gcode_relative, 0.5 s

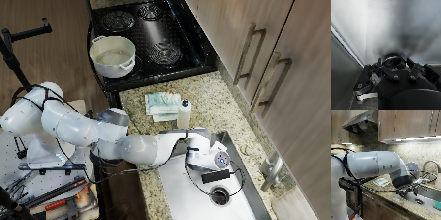R 677 -190 -145, 3 44 -90, -100 7 0, 88. Camera 312 -738 1149, 17 57 -80, 96 -28 0

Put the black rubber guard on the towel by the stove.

G91 G1 X0.9 Y12.6 Z-0.8 A0.0 B0.0 C0.0 S87.3
